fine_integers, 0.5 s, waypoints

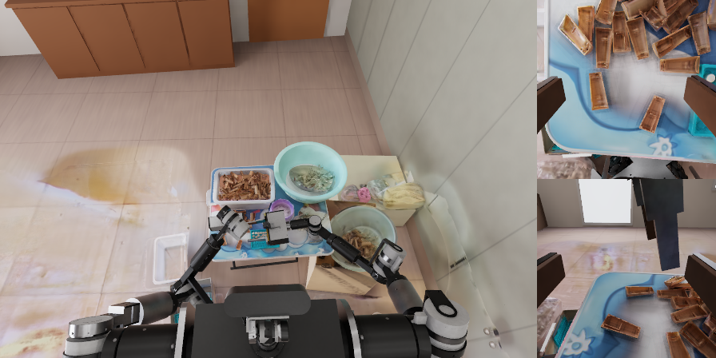R 483 57 122, -9 99 -11, 100 9 0, 74. L 511 150 111, 26 3 -96, 11 -99 0, 74. Camera -91 12 1357, 57 -3 -82, -4 -100 1
48268,5717,12169,-12190,-13333,-10981,7400,51130,14976,11102,-30892,-1750,-4134,7400

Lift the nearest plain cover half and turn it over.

48266,5720,12180,-12208,-13325,-10979,7400,49698,18512,4346,-31250,-3719,1135,7400
